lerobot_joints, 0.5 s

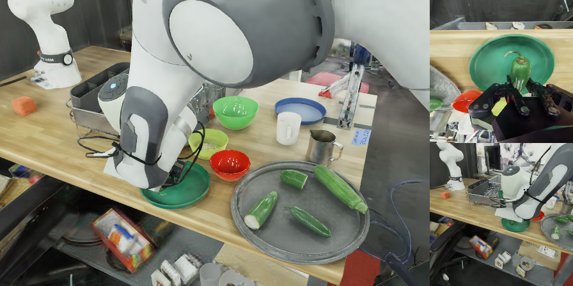R joints 52 49 -29 -107 -7 157 88, 624 208 38, 27 -30 -92, 77 64 1, 35. Camera -47 369 602, 76 -33 -56, -40 -92 0
{"j1.pos": 51.5, "j2.pos": 49.1, "j3.pos": -29.3, "j4.pos": -107.3, "j5.pos": -7.1, "j6.pos": 156.9, "j7.pos": 88.3, "grip.pos": 40}

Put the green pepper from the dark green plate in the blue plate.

{"j1.pos": 44.0, "j2.pos": 39.5, "j3.pos": -32.6, "j4.pos": -113.0, "j5.pos": -10.3, "j6.pos": 159.4, "j7.pos": 73.9, "grip.pos": 0}
